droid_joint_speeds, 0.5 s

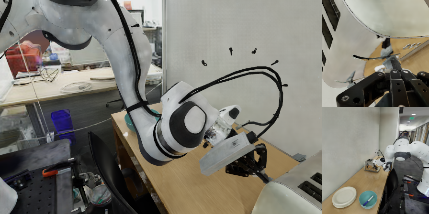R joints 31 63 -54 -118 -17 202 -18, 671 -249 113, 55 -54 -64, -48 43 -76, 1. Camera 266 -456 514, 39 80 -46, 90 -44 -1

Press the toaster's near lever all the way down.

[-0.02, 0.02, 0.02, 0.02, 0.00, 0.01, 0.00, 1.00]
